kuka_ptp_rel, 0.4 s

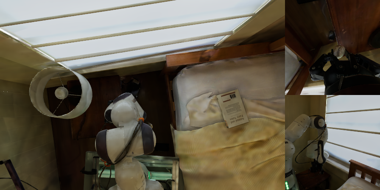R joints 11 39 -2 -131 -118 175 136, 409 130 -136, 22 -3 -98, 13 99 -1, 49. Camera 395 -7 1348, 5 0 -100, 6 -100 0

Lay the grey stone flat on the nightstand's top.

PTP_REL {A1 -0.43, A2 7.50, A3 4.82, A4 4.25, A5 -3.58, A6 -4.96, A7 3.19}
GRIP(9.8)
